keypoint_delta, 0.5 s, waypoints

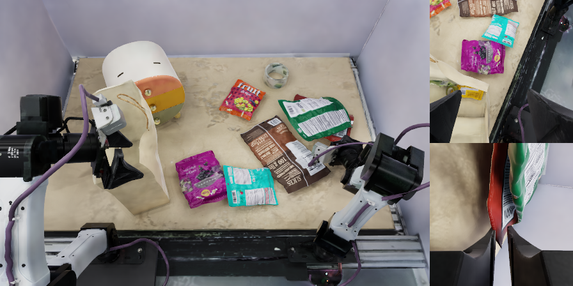R 432 934 528, -16 43 89, 10 -89 45, 13. L -181 618 308, 82 49 30, 41 -13 -90, 84. Camera 972, 0 87 48, 100 0 0

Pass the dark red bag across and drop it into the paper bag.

R495412490511509495504525490 L521449497520441547483513508
